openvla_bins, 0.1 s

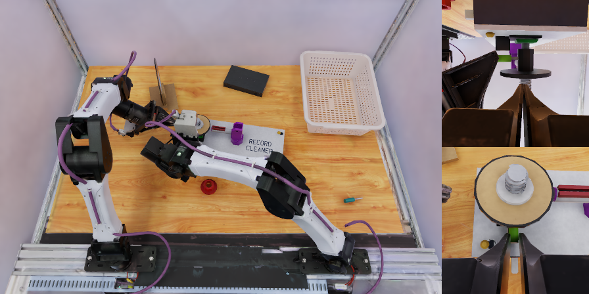R -83 -19 991, 19 -56 81, 98 11 -16, 10. L -150 -74 995, 73 35 59, 2 -87 49, 0. Camera 974, 0 -50 -87

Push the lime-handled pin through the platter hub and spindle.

128 127 128 128 128 128 0 128 128 128 128 128 128 0
